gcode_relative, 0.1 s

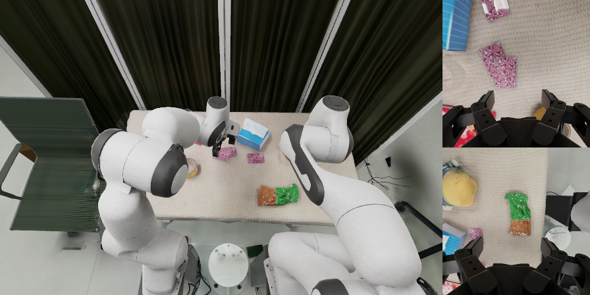R 328 -257 306, -2 2 -100, -100 3 2, 85. L 470 56 129, 1 0 -100, -99 16 -1, 71. Camera -119 20 1151, 50 2 -86, 5 -100 1

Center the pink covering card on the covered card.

T2 G91 G1 X2.6 Y-4.1 Z-12.8
